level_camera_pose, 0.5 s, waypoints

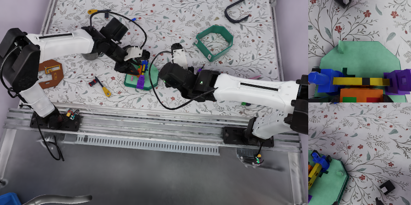R 75 703 364, -19 66 73, 98 8 19, 39. L -68 774 401, 62 77 -15, -13 -8 -99, 44. Camera 854, 0 95 31, 100 -1 0
R519676341481566573598508519039 L483693350562577485487492401044

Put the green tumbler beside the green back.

R539680347495577563599512493040 L496684350560580503508498400028
